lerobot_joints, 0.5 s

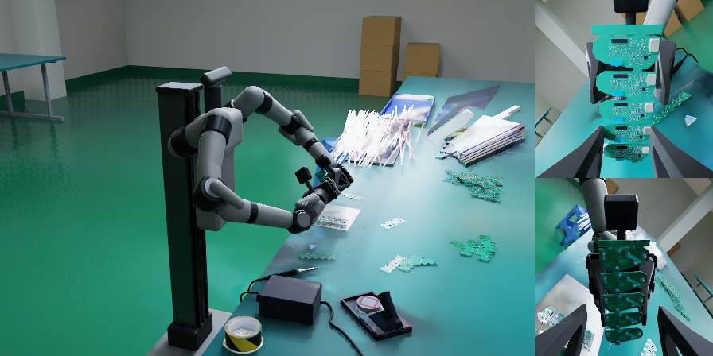R joints -30 52 -53 -104 14 -47 -31, 425 21 168, -1 100 1, 77 0 64, 56. L joints -38 53 -62 -85 21 -66 -30, 442 57 150, 3 -100 4, -76 -5 -64, 36. Torso joints 518. Base. Camera 800 -1645 819, -31 89 -34, 94 33 0
{"right_j1.pos": -30.5, "right_j2.pos": 51.7, "right_j3.pos": -52.6, "right_j4.pos": -104.0, "right_j5.pos": 14.0, "right_j6.pos": -46.9, "right_j7.pos": -30.9, "right_grip.pos": 62, "left_j1.pos": -38.2, "left_j2.pos": 53.3, "left_j3.pos": -61.6, "left_j4.pos": -85.5, "left_j5.pos": 20.6, "left_j6.pos": -65.8, "left_j7.pos": -29.8, "left_grip.pos": 40, "t1.pos": 517.7, "forward.pos": 0.0, "left.pos": 0.0, "turn_left.pos": 0.0}

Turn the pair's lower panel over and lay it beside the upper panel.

{"right_j1.pos": -36.5, "right_j2.pos": 54.2, "right_j3.pos": -50.5, "right_j4.pos": -98.1, "right_j5.pos": 13.4, "right_j6.pos": -53.1, "right_j7.pos": -45.7, "right_grip.pos": 64, "left_j1.pos": -45.3, "left_j2.pos": 55.3, "left_j3.pos": -60.8, "left_j4.pos": -81.6, "left_j5.pos": 18.2, "left_j6.pos": -67.0, "left_j7.pos": -42.5, "left_grip.pos": 0, "t1.pos": 517.7, "forward.pos": -0.1, "left.pos": 0.1, "turn_left.pos": 0.0}
